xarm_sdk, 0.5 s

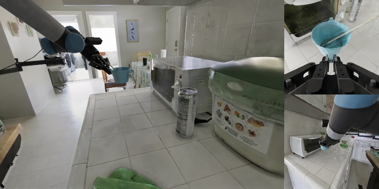R 559 232 165, 48 -60 -64, -77 -64 2, 8. Camera 411 -460 305, 40 84 -37, 90 -44 -4
arm.set_servo_cartesian([558.7, 231.8, 164.6, 178.6, -49.9, -49.4])
arm.set_gripper_position(82)

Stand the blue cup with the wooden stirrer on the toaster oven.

arm.set_servo_cartesian([578.9, 227.1, 202.7, 179.6, -50.2, -45.4])
arm.set_gripper_position(3)
